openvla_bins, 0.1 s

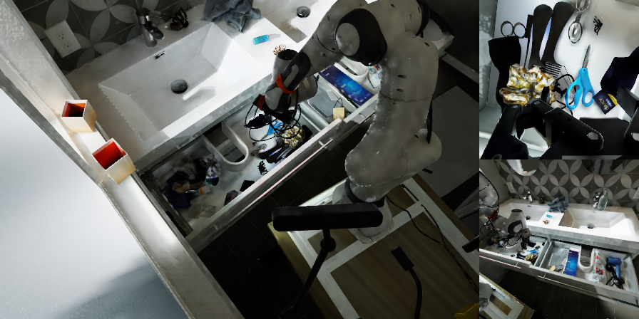R 148 -160 1348, -3 53 85, -81 -51 29, 87. Camera 972, 1 -46 -89

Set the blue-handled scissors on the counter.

127 129 130 128 128 127 255
